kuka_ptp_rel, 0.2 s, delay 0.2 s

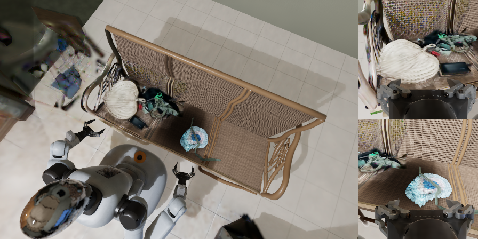R joints -120 74 72 135 20 -32 -36, 299 -340 156, 78 19 -59, 25 -97 1, 102. L joints 116 -81 -73 -136 -13 33 44, 296 328 149, 78 -21 -59, -26 -97 0, 102. Camera 294 -301 1399, 21 10 -97, 42 -91 0

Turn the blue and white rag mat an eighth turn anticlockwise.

R: PTP_REL {A1 -0.67, A2 -12.29, A3 -6.14, A4 0.09, A5 16.99, A6 -3.43, A7 21.96}
